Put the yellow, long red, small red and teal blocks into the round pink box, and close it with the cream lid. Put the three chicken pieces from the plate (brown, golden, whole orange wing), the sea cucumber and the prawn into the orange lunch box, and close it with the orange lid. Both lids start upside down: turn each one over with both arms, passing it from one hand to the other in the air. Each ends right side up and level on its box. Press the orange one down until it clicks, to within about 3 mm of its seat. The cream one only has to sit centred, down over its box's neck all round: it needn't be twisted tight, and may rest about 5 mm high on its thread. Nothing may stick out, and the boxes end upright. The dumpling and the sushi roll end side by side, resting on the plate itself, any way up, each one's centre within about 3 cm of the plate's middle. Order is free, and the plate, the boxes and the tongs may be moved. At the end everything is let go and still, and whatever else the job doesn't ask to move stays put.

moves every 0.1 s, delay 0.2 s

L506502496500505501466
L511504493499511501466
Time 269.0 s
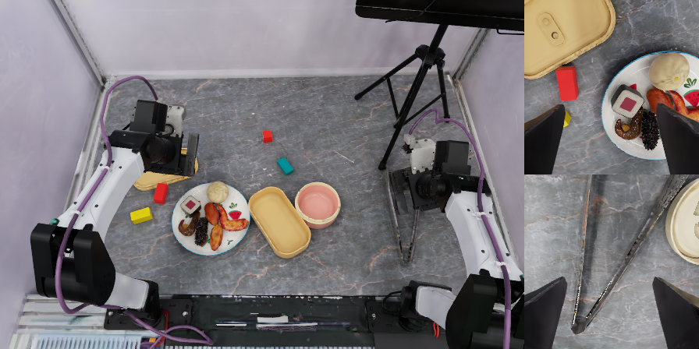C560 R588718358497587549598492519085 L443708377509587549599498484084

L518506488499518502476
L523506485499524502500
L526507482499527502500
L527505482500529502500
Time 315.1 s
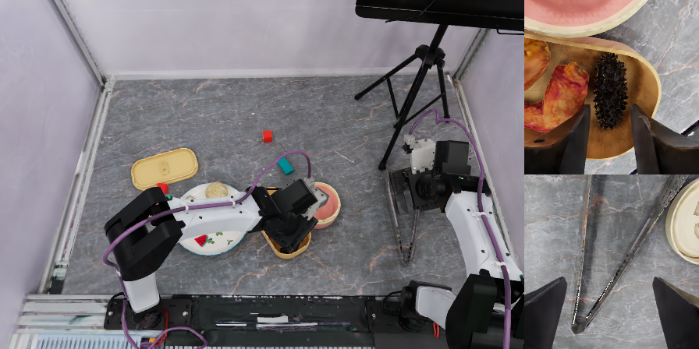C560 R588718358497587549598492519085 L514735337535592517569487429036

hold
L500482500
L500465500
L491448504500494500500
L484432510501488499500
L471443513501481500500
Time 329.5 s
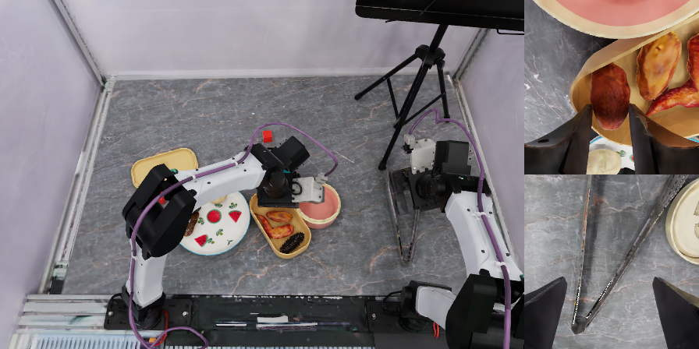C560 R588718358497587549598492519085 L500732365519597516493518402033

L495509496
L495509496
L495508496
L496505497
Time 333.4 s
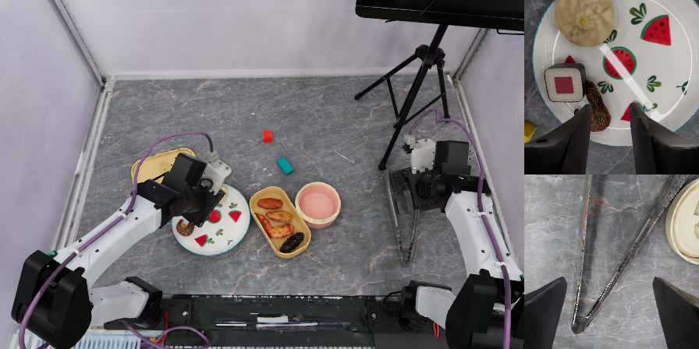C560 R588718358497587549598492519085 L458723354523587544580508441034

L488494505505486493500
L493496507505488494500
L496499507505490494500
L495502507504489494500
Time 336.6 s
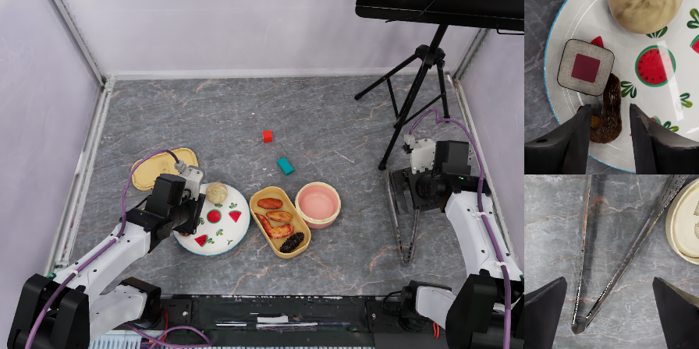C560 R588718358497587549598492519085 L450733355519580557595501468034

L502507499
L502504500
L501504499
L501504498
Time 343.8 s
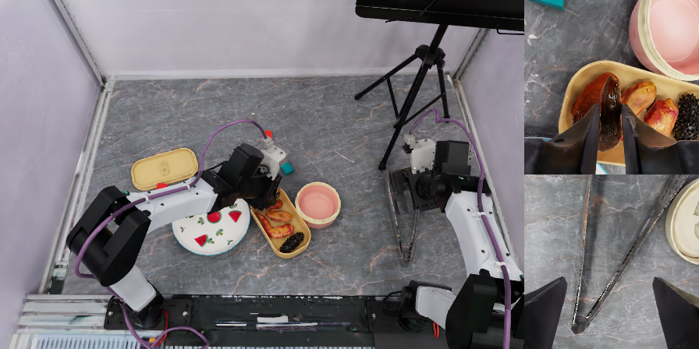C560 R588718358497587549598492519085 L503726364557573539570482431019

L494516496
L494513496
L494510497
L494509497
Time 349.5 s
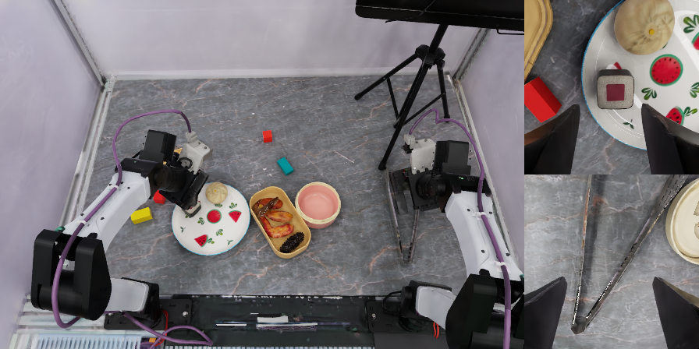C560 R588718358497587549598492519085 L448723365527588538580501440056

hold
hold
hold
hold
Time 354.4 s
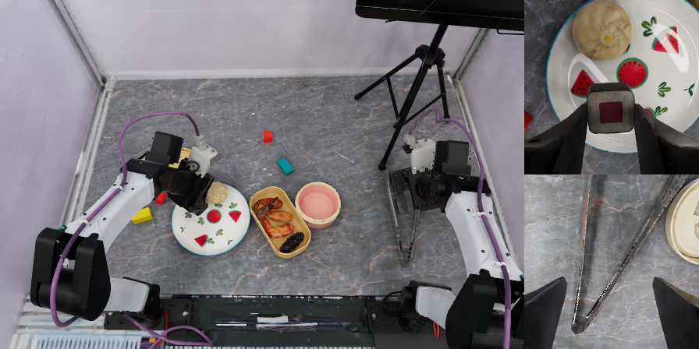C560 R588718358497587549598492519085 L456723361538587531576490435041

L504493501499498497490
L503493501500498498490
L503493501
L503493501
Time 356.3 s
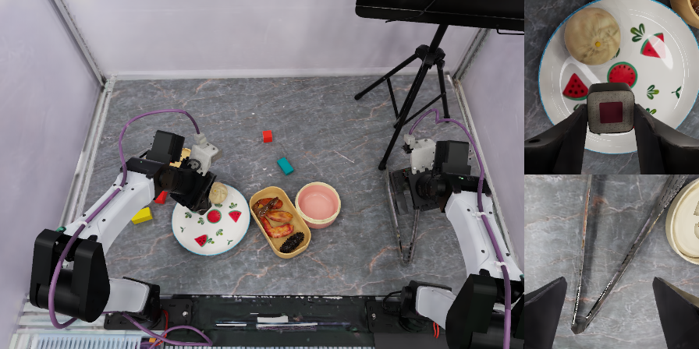C560 R588718358497587549598492519085 L458721361541586531576487437041

L500526498
L500527499
L500527498
L500524498
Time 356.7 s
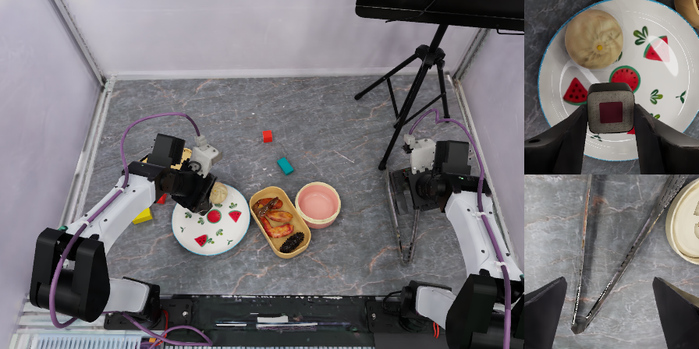C560 R588718358497587549598492519085 L458724361541585533576488436041

L499523498
L499523498
L499524497
L499522496
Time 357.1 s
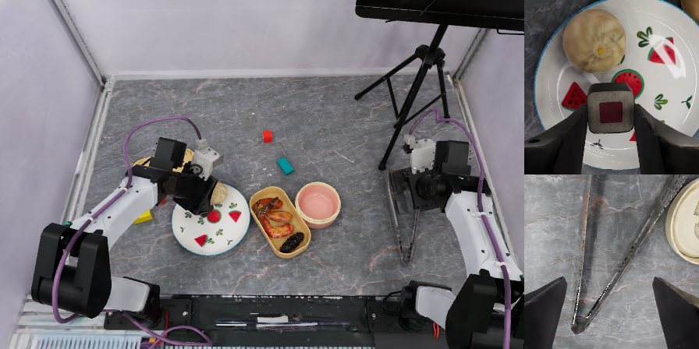C560 R588718358497587549598492519085 L459727362541585533576488436041

L499519496
L499516496
L499515496
L498515495497501500490
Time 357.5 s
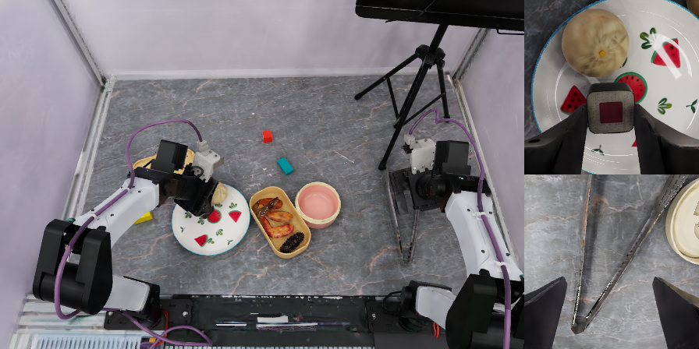C560 R588718358497587549598492519085 L459729362541585533576488436041

L498516494497501501490
L498514494497501501490
L498508497
hold
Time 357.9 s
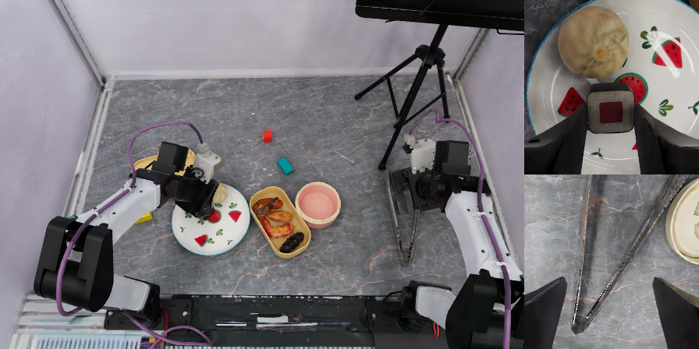C560 R588718358497587549598492519085 L459732361541586531576487436041

hold
hold
hold
hold
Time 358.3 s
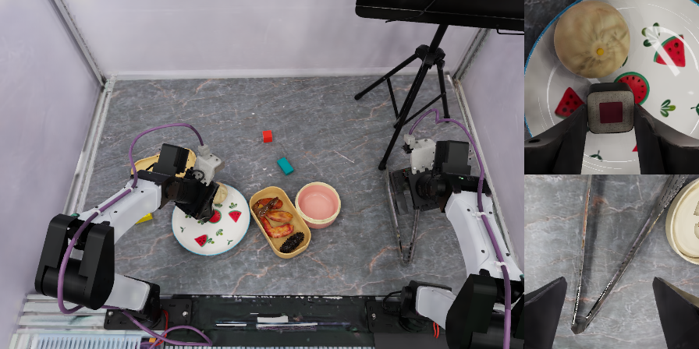C560 R588718358497587549598492519085 L459733361541586531576487436041

L499500500500500500514
L499500500500500500508
L500500499499500500508
hold
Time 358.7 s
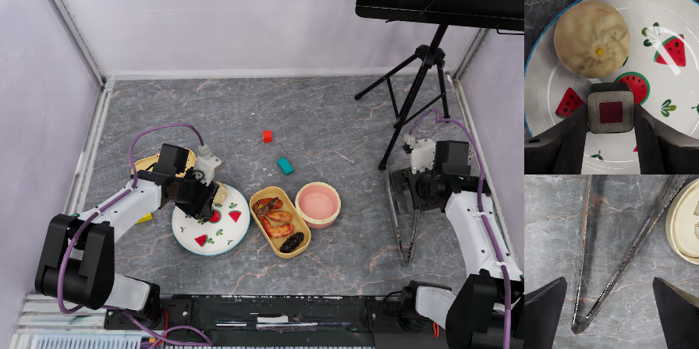C560 R588718358497587549598492519085 L459733361541586531575487436050

hold
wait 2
L500485500500499500500
L500469501500498500500
L503461508499492503500
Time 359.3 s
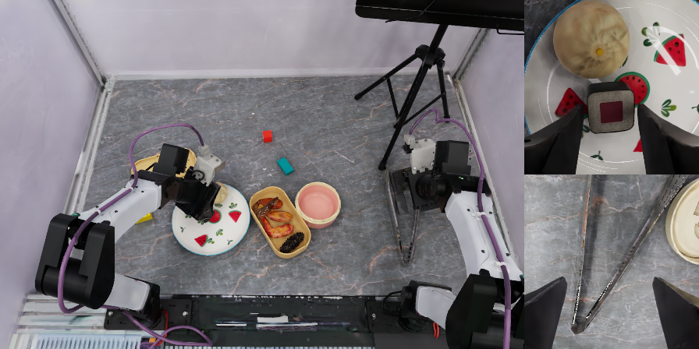C560 R588718358497587549598492519085 L459733361541586531575487436049

L507455518499485505500
L509466523498479508525
L508481521495475511525
L504495519493473512519
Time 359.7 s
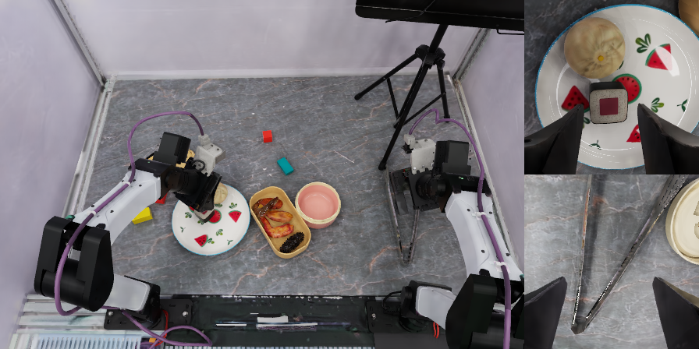C560 R588718358497587549598492519085 L461724364539586532578487439052

L501499517494473512500
L499495516497476511500
L498495515499480509500
L497497513500483507500
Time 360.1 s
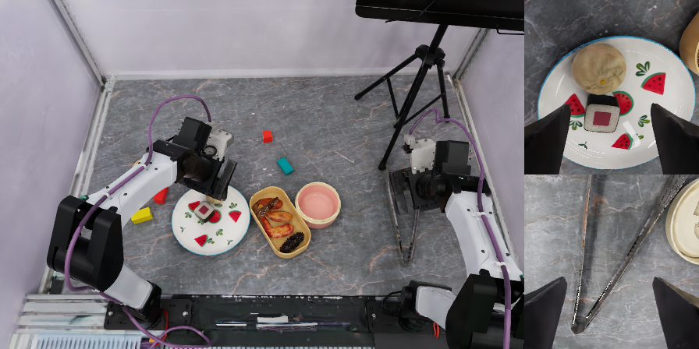C560 R588718358497587549598492519085 L465723370523592532590492458074

L496500511500485507500
L497501509500487506500
L499499511501488506500
L500498511502489506500
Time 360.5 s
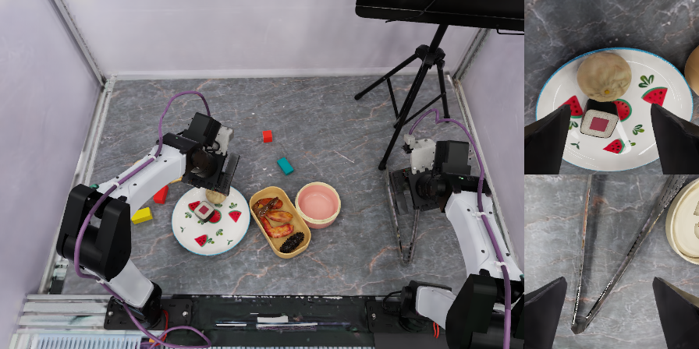C560 R588718358497587549598492519085 L465724372516594531594495468074

L500496510503491505500
L499494508503493504500
L497492507503495503500
L497492507503495503500
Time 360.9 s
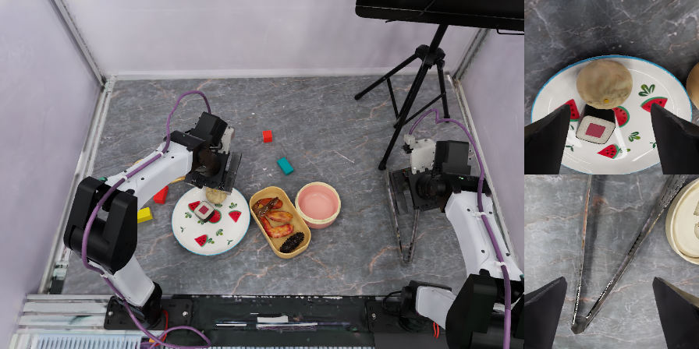C560 R588718358497587549598492519085 L466726373511594531596497474074

L497492507503496503500
L497492507503496503500
L498493507503497503500
L498496503502498502500
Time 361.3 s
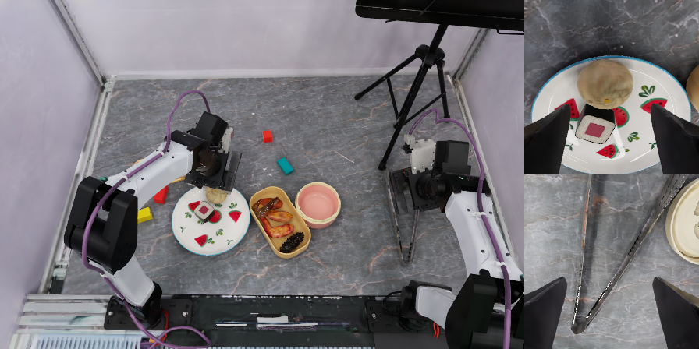C560 R588718358497587549598492519085 L466726374510594532597498476074

hold
hold
hold
hold
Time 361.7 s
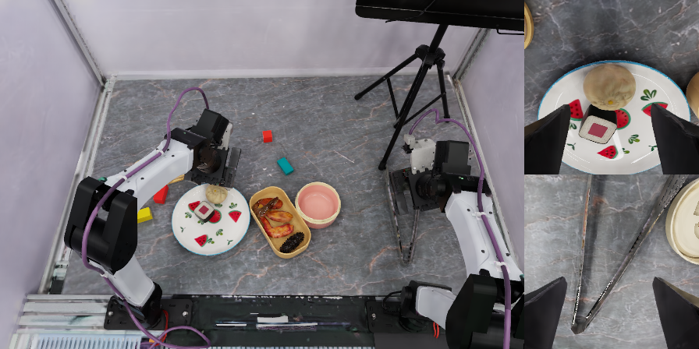C560 R588718358497587549598492519085 L465724375507594534598500478074

hold
L500509498499500500500
L499516498499499500500
L499517498
L499522498
L500521499
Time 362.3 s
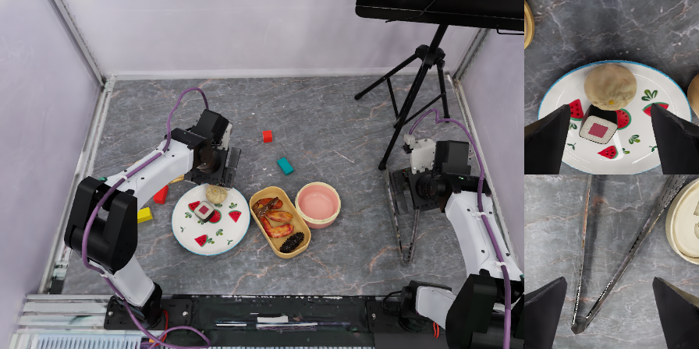C560 R588718358497587549598492519085 L465725375507594534598501479074

L500520500
L500518501
L501515501
L501514502
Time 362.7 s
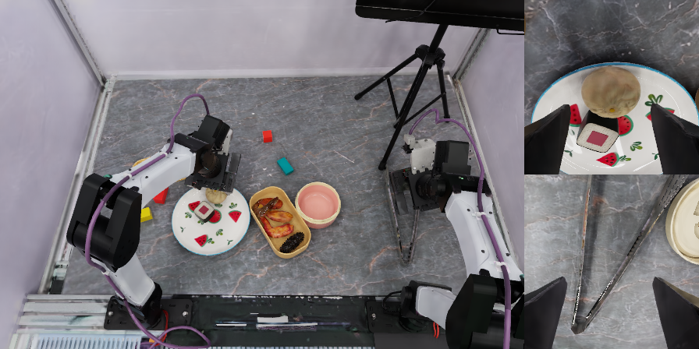C560 R588718358497587549598492519085 L465730374506594533598501479074

L500515501
L500516500
L500514500
L500510500
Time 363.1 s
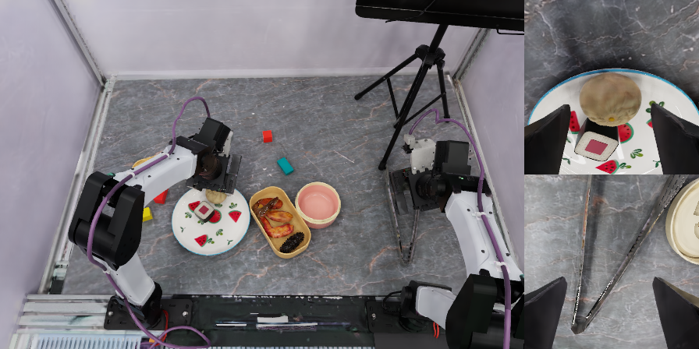C560 R588718358497587549598492519085 L465732374506594533598501479074

L500507500
L500507499
L499507499
L499507499
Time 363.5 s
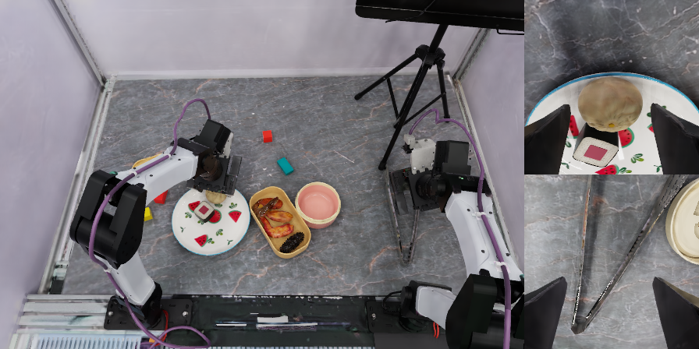C560 R588718358497587549598492519085 L465733375506594533598501479074

L499506499
L500503500
hold
hold
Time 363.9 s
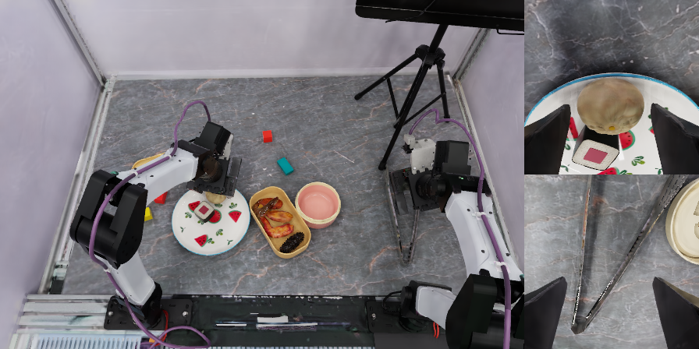C560 R588718358497587549598492519085 L465735374506594533598501479074

hold
hold
hold
L499501499500500500460
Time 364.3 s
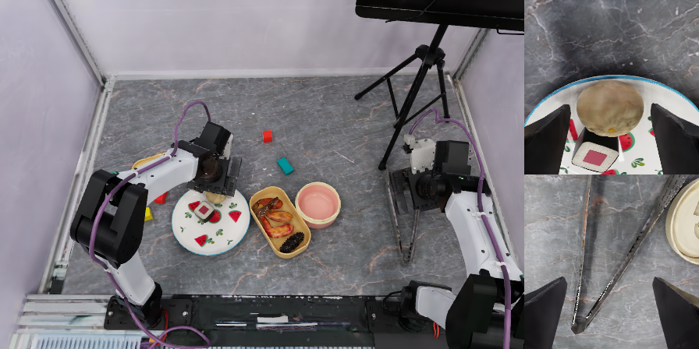C560 R588718358497587549598492519085 L465735375507594534598501479074

L499501499500500500460
L499500499500500500460
L500500500500500500460
L500499500500500500460
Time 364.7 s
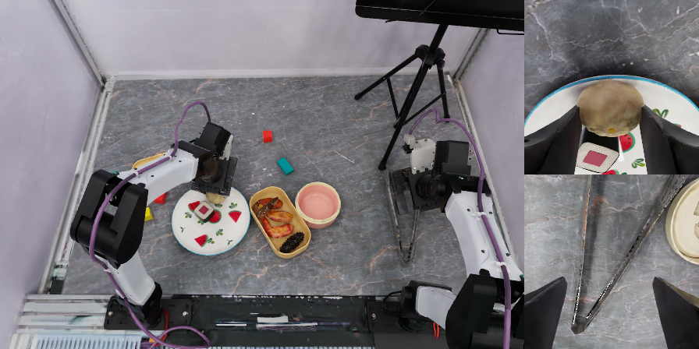C560 R588718358497587549598492519085 L465735374507594534598501479050

L500499500500500500460
L500485500
L500470500
L501459494498494499490
L503450490498488497490
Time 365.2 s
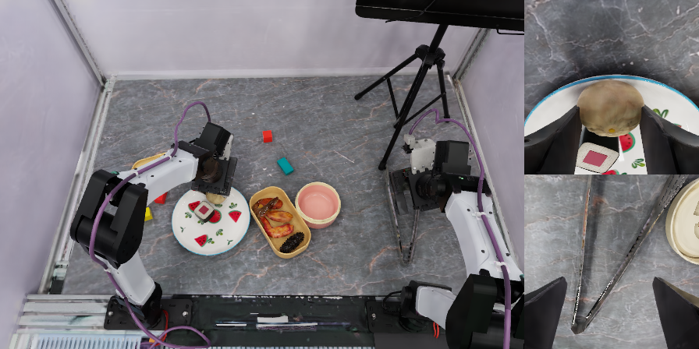C560 R588718358497587549598492519085 L465735374506594533598501479050

L504457485497482496490
L503470478495479496490
L502482475494477496490
L501488475493475496490
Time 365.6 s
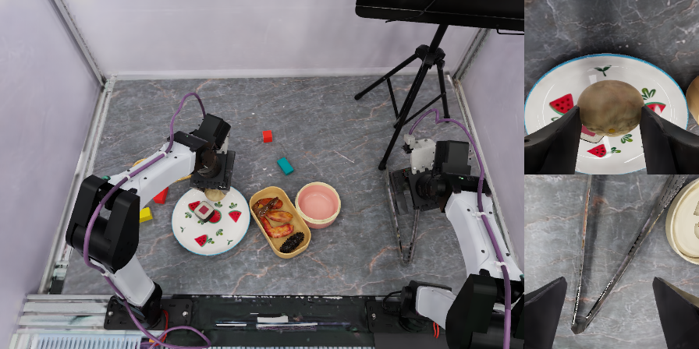C560 R588718358497587549598492519085 L466726371505595530600498491050

L502488476494474496490
L501489474495474497490
L501492472494474498490
L500494470494473499490
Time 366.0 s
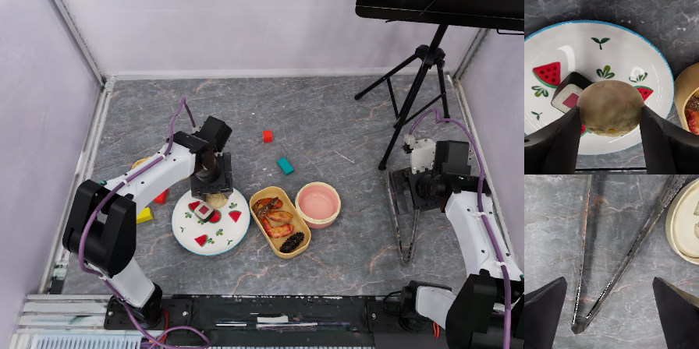C560 R588718358497587549598492519085 L466725366502597524599495511050

L499494471494474499490
L499494473495475500490
L498493477497479500490
L498496482498483501490
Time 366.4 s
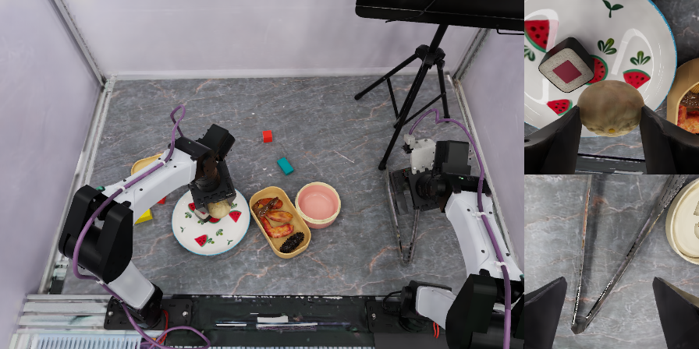C560 R588718358497587549598492519085 L468725358498598518593495537050

L497499486498486501490
L496501488498488501490
L496501490498490501490
L496501490498491501490
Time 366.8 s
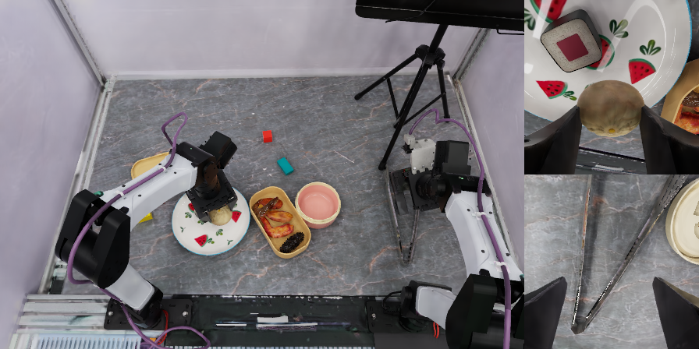C560 R588718358497587549598492519085 L468726355496599515587496549050

L498501491499491501490
L498499492499494501490
L498497494500496501490
L498495497
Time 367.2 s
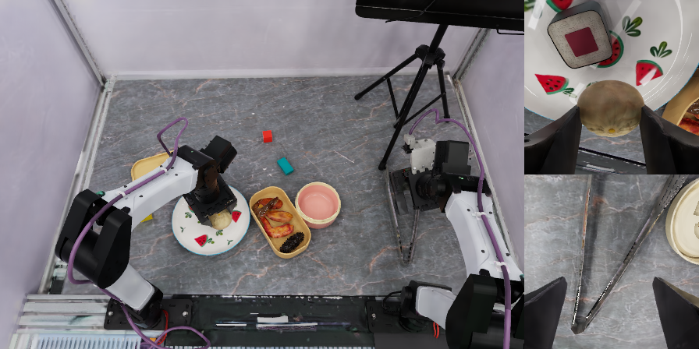C560 R588718358497587549598492519085 L468728353494599513582497557050

L497495497
L497495497
L497495497
L497495497
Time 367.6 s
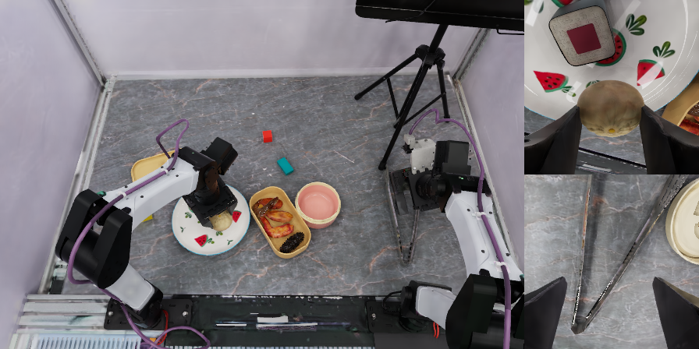C560 R588718358497587549598492519085 L468728352494599512581498559050

L497496497
L497498497
L498500497
L499501498
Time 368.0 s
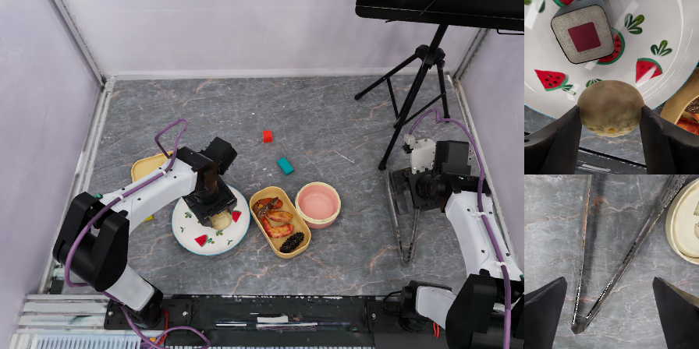C560 R588718358497587549598492519085 L468727352494599514581497559050

hold
hold
hold
L501509500
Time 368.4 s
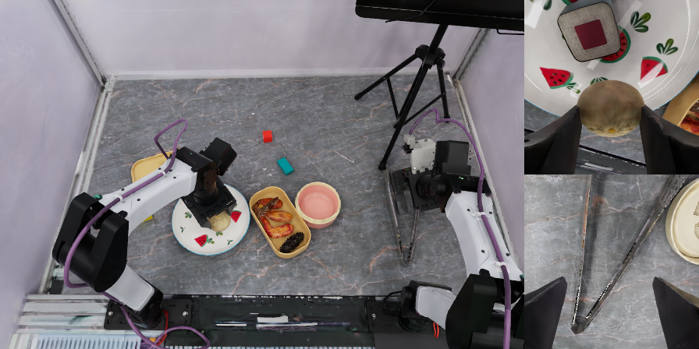C560 R588718358497587549598492519085 L467727352493599513581498559050

L500517500
L501522500500500501490
L503516504
L505515508
L505515508
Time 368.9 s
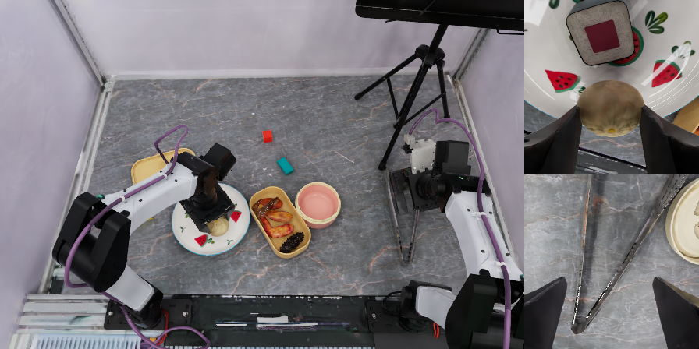C560 R588718358497587549598492519085 L466730350492599511581500559050

L503517507
L503516506
L504512506
L504508506
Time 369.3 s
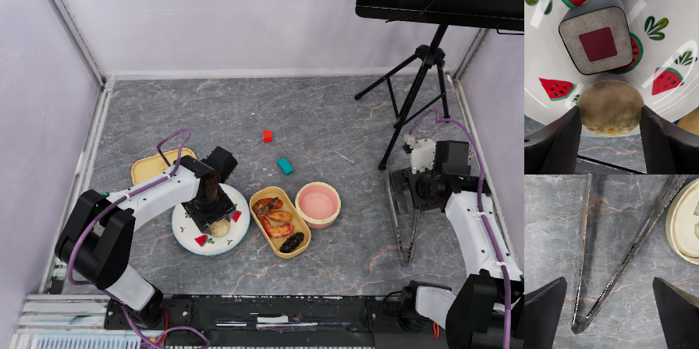C560 R588718358497587549598492519085 L466733350492599512581500559050

L502506506
L501506506
L499506507
L497506508
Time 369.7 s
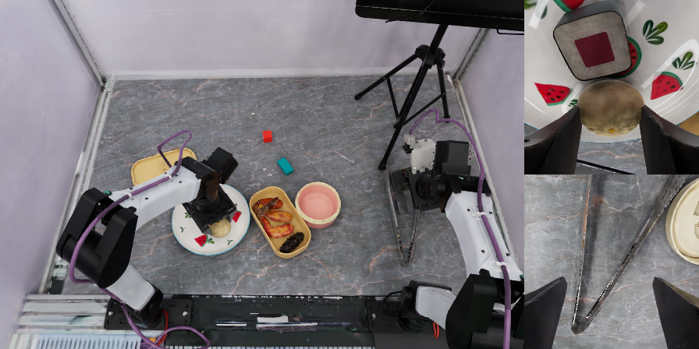C560 R588718358497587549598492519085 L466734350492599513581499559050

L496506508
L496506508
L496506508
L498506507
L499506506
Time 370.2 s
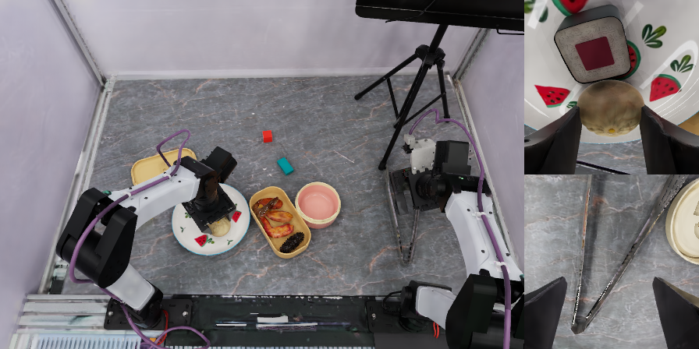C560 R588718358497587549598492519085 L466734351492599513580499559050

L499506505
L499505505
L499505505
L500505505
L500503504
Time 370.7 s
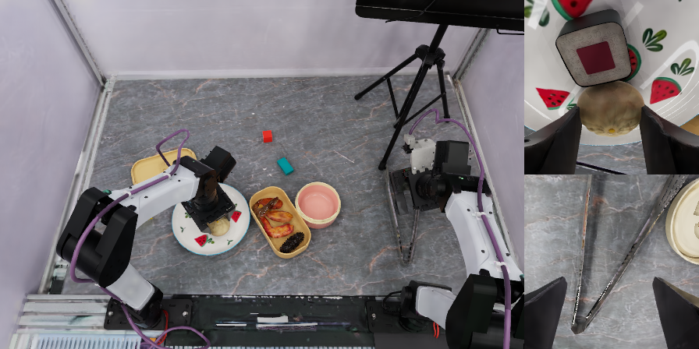C560 R588718358497587549598492519085 L466735352492599513581499559050

L501501503
L501499502
L501499502
hold
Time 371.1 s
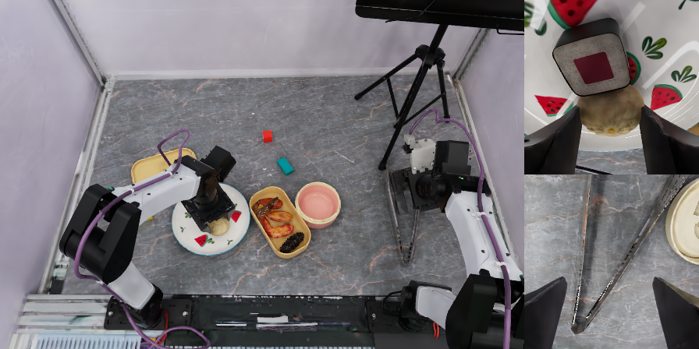C560 R588718358497587549598492519085 L465736352492599512581499558050

hold
L501499500500499499515
L501499500500499499515
L501499500500500499514
hold
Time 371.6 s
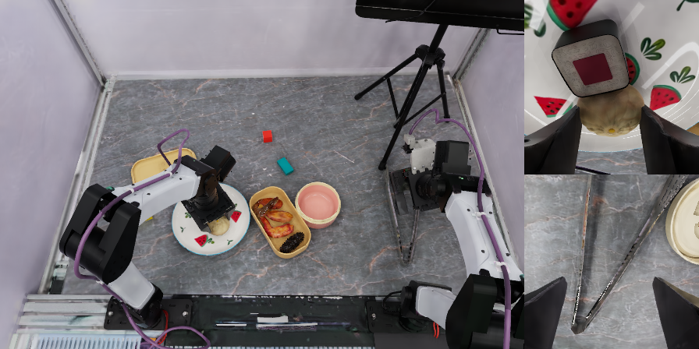C560 R588718358497587549598492519085 L465736353492599513581499558056

hold
hold
hold
R485499503499498500460 L501488499
R471498506497495500460 L500477500
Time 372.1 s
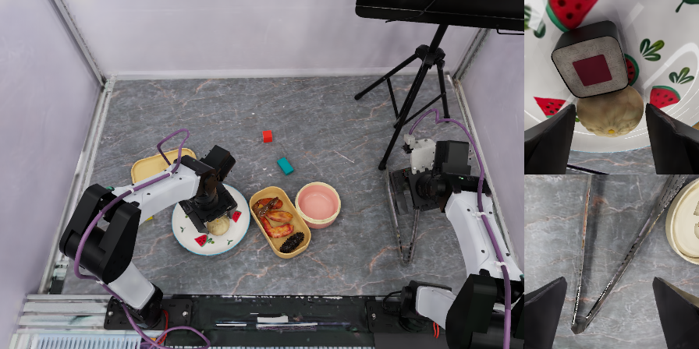C560 R588718358497587549598492519085 L465736353492599513581499558064

R472497506497495500460 L501476500
R468495509497496501486 L498467500
R468492511497498500491 L495462498501502499500
R464492512497497500500 L492458496
